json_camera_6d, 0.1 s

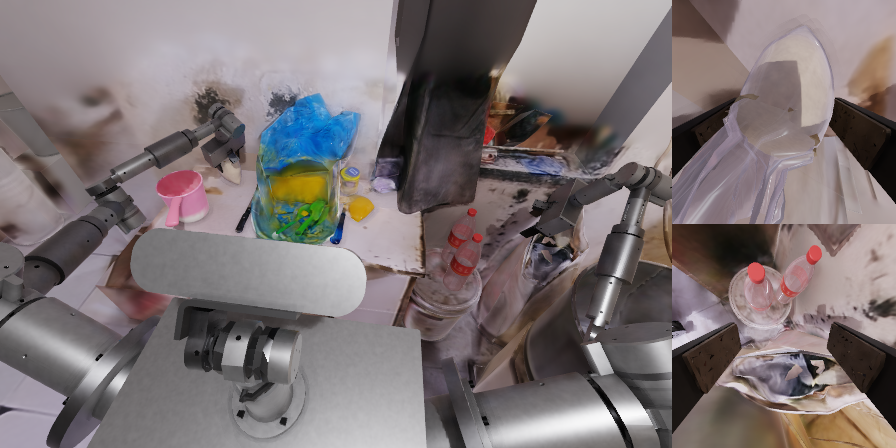R 601 -2 935, -13 36 92, 58 -72 37, 78. L -411 -235 1158, -22 31 93, -63 68 -37, 74. Camera 982, 0 -69 -72
{"right": {"position": [0.601, -0.002, 0.935], "rotation": [-0.801, -0.587, 0.117, 0.584, -0.725, 0.365], "gripper": 0.078}, "left": {"position": [-0.411, -0.235, 1.158], "rotation": [0.744, 0.667, -0.048, -0.633, 0.679, -0.372], "gripper": 0.074}}

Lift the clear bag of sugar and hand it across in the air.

{"right": {"position": [0.601, -0.002, 0.935], "rotation": [-0.802, -0.586, 0.117, 0.584, -0.725, 0.365], "gripper": 0.078}, "left": {"position": [-0.410, -0.240, 1.155], "rotation": [0.745, 0.665, -0.044, -0.630, 0.682, -0.371], "gripper": 0.056}}
